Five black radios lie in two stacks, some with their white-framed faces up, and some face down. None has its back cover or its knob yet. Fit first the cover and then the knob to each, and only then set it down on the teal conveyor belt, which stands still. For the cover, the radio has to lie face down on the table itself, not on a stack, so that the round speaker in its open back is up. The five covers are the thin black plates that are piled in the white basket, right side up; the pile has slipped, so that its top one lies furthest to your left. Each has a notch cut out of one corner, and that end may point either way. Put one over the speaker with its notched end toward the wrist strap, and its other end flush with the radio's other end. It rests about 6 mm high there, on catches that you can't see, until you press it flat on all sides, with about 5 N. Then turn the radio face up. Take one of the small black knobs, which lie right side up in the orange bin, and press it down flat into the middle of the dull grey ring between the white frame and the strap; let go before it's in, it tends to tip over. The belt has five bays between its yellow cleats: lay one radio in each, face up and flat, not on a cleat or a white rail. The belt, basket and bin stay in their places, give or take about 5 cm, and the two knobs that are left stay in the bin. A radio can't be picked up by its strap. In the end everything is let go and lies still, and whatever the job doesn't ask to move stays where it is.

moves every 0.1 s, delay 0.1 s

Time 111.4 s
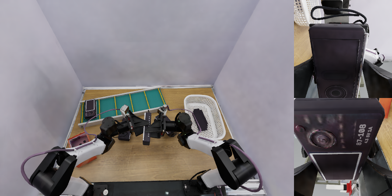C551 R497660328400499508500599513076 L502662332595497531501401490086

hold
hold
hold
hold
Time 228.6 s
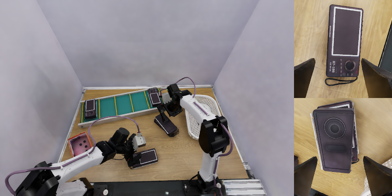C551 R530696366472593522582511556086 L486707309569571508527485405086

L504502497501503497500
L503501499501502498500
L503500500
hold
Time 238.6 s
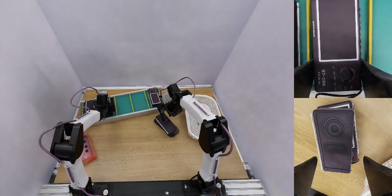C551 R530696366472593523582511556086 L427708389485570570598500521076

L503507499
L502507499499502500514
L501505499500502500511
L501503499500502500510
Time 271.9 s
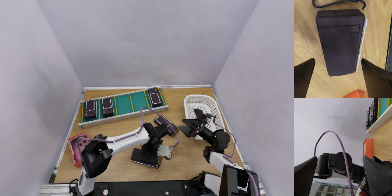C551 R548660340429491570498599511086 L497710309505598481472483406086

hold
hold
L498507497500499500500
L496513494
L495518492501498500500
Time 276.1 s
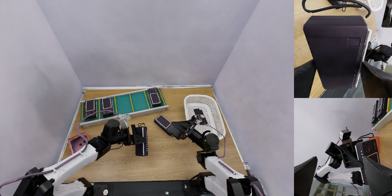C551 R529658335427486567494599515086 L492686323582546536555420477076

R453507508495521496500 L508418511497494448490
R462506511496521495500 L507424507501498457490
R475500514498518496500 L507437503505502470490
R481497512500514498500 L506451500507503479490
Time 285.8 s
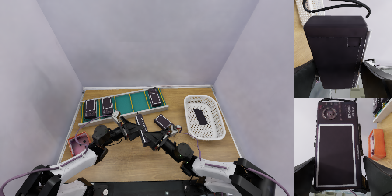C551 R499661325429491570498599510086 L495663328590499544505401488076

R500498499
hold
hold
hold
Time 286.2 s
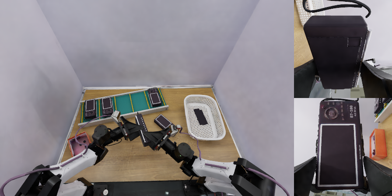C551 R499660324429490570497599511086 L495663328590499544505401488076

hold
R500500500500500500475
R500500500500500500475
R500500500500500500482
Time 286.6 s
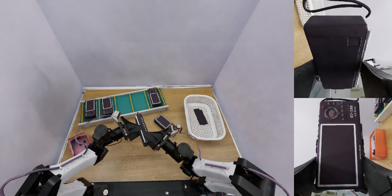C551 R499660324429490570497599511078 L495663328590499544505401488076

R500500500500500500486
R500500500500500500485
R500500500500500500485
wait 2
L500500500500500500514
L500500500500500500511
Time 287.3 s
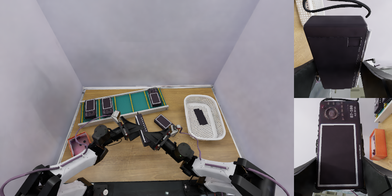C551 R499660324429490570497599511076 L495663328590499544505401488076

L500500500500500500510
R500498500 L499502499
R500498500 L499502499
R500498500 L499502499
R500498500 L500502499
R500498500 L484502493
R500498500 L468501487
R500498500 L443504484502499506500
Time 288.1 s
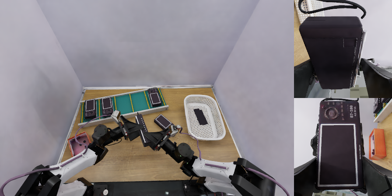C551 R499661324429490570497599511076 L493662328590499544505401487086

L427508480503498512500
R499511497502502487490 L427521489506495528500
R497516492506502478490 L434547497503493543500
R496525485511503464490 L441566505498494553500
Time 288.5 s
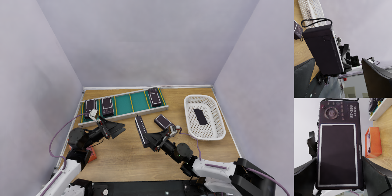C551 R498665323428497569505599509076 L470653328583498556516406471087

R494530481515502454490 L438571508497494558500
R496534482519501447490 L429576504495498562460
R499536486522501443490 L424576499493503564460
R506538489526500442490 L420574491490511565460
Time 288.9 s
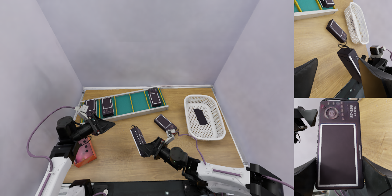C551 R494676314429520567545587521076 L451662336568531567562428470062

R510537491528498442490 L418569485487517565480
R513536493530496443490 L416567478484527562485
R514534495532495444490 L416564473480534559495
R514535498530495453490 L419560467476543552500
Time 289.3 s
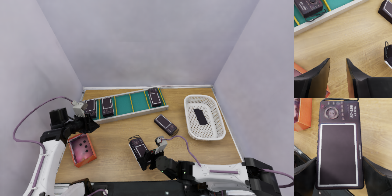C551 R493691305440542568579542545076 L426675340544565562590472466029

R512537502527496462490 L422555462472549545500
R509532508520500477490 L433547459471550536500
R505526512514503489490 L444540458471548528500
R502517513510505499490 L464531458474540519500
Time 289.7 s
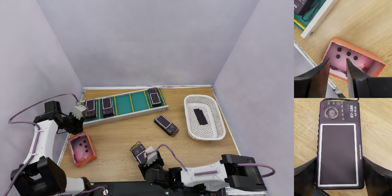C551 R495707301451551571581498558076 L399687339524590536579504438029

R499511512508505503490 L478523461477532513500
R497501510507505505490 L492515465481522506500
R499497509505505504490 L500511468484514501500
R501496507504504502490 L505521471486508497500
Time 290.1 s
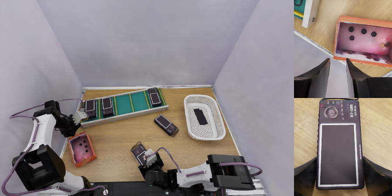C551 R495712302451548573582496557076 L389691336514597521558509419029

R502496507504504501490 L508534472486505496500
R502496507504504501490 L510547472487503495500
R503496507504504501490 L511559472486502494500
R503496506504504501490 L510561475488502495500
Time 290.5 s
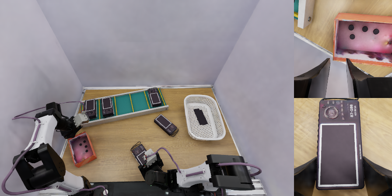C551 R494712302451547574582496557076 L388697335514597518555508417029

R503497505503503500490 L508558479490502495500
R502498503 L508549479491502496500
L508541479491502496500
L509530478491502496500
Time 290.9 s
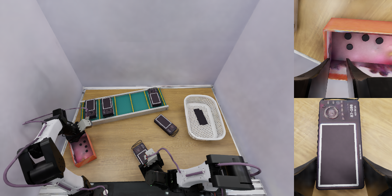C551 R495711304453544577584495554076 L388710335514598516555506417029

L510522477490502495500
L509517478491502496500
L510516477490502495500
L510516476490502495500
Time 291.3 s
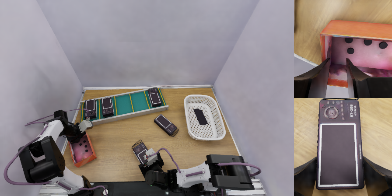C551 R495711304454544577584495554076 L388712335514598517555506417029

L510516476490502495500
L510514477490502495500
L508509481492501496500
L506503486494501497500
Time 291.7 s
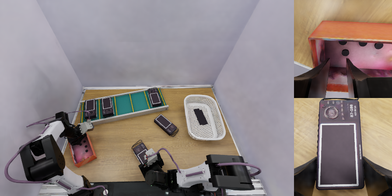C551 R495711304454544577584495554076 L389716332516598512554502416029

L505501489496500498500
L504500492497500498500
L503499496
L501498499
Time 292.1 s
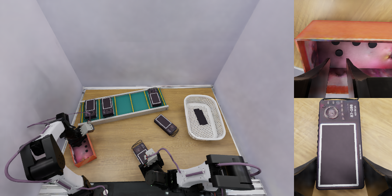C551 R495711304453544577584495554076 L390717329518598508553497415029

L500498501
L500498502
L500498503
L500498503
L500498503
L500498503
L500498503
L500498503
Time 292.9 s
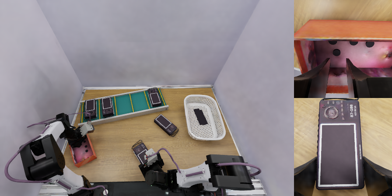C551 R496711304454544577584494554076 L390717329518598507553496416029

L500498503
L498504504
R499501499498500499490 L497509505
L498512505
L498515503
R497499500 L499514501
R497498501 L500512500
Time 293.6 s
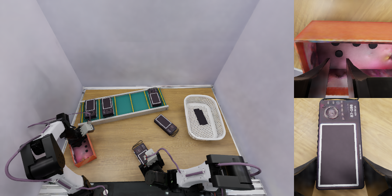C551 R496712303454546576583492555076 L390718330518598508553497415029

R497498501 L501510499
R498499501 L501509498
L501509498
L501509497
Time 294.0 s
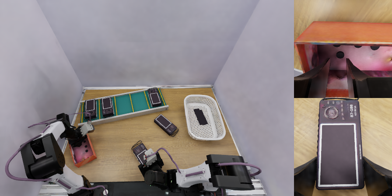C551 R495711303454546576583494555076 L390718330518598509553498415029

L501509498
L501508499
L500505500
L500503501
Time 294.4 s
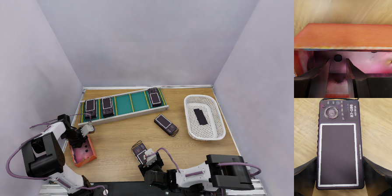C551 R495712303454546576584494555076 L390721329518598507553496416029

L500503500
L500503500
L500503500
L500503500
L500502500
L500502501
L500502501
L500502500
L500502500
L500502500
L500502501
L500502500501500500472
L500502501501500501472
L501502498500500500483
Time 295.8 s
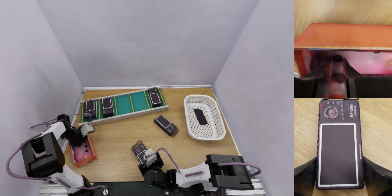C551 R495712303454546576584494555076 L389721330518598509554498416016

L502502497499500500487
L502502497499500500487
L502502497499500500487
L502502497
L502502497
L502485497
L502468497
L502441497
L501414500
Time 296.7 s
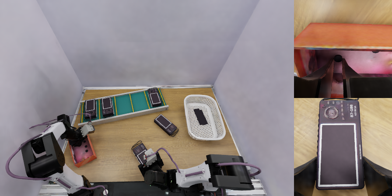C551 R495712303454546576584494555076 L390720329518598508554496416014

L521411501498490503490
L544422493493480504490
L572453480485468504490
L583474475480458506490
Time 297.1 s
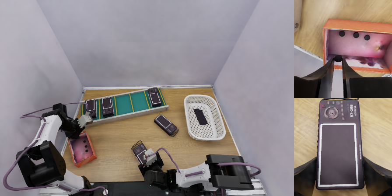C551 R495712303454546576584494555076 L396698333516598511559499419014

L580483476483449509490
L576485480488444512490
L574485483494441513490
L574485485499440514490
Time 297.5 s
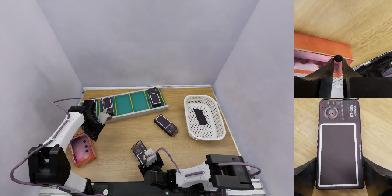C551 R495712303454546576584494555076 L425696327510599496582490444014

L576486488504440513490
L579487490508440512490
L580488491511440510490
L580488491515439508490
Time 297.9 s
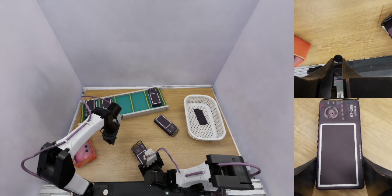C551 R495712303454546576584494555076 L452695320501600497599498484014

L578490493518440506490
L575491494521442504490
L555507499519452503490
L535521504516462503490
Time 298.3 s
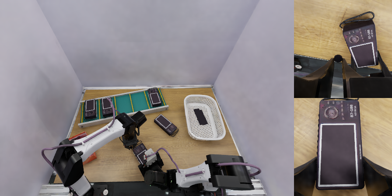C551 R495712303454546576584494555076 L479696313495600506596503528014

L513524511513473502490
L502524515511482502490
L500513515510489502490
L501502515509494501490
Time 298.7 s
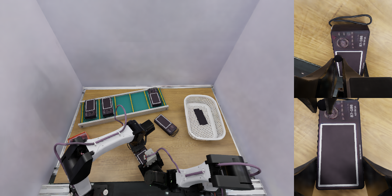C551 R495712303454546576584494555076 L485705312491599509586504550014

L501496514509496501490
L499495512508497502490
L497495510507497503490
L496495509507497503490
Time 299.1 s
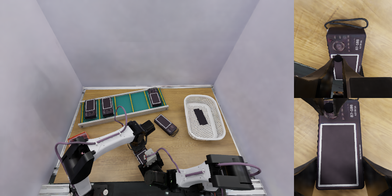C551 R495712303454546576584494555076 L486706313492599511585501553014

L496495508506498503490
L497495506504499502490
L499495503503500501490
L501495501
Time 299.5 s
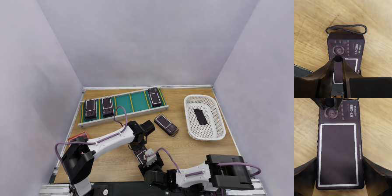C551 R495712303454546576584494555076 L485706315489598515584501555014

L502495500
L502496500
L502496501
L502496501
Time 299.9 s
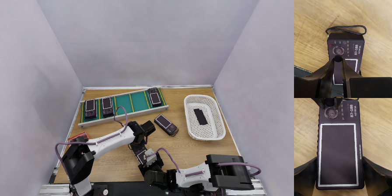C551 R495712303454546576584494555076 L485706315488598516584501555014

L502496501
L502496501
L501497500
L500498500
hold
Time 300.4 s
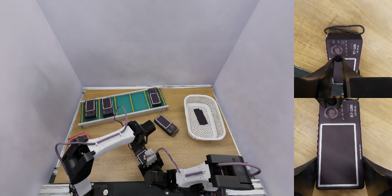C551 R495712303454546576584494555076 L485706316489598517584500555014

hold
hold
hold
hold
hold
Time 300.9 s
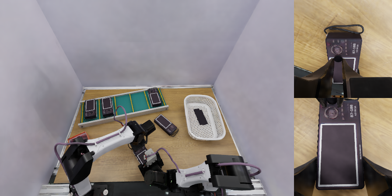C551 R495712303454546576584494555076 L485705316489598517584499555014

hold
L500506498
L500511498
L500515498
L498518497
L498517497
L499514498
L499511499
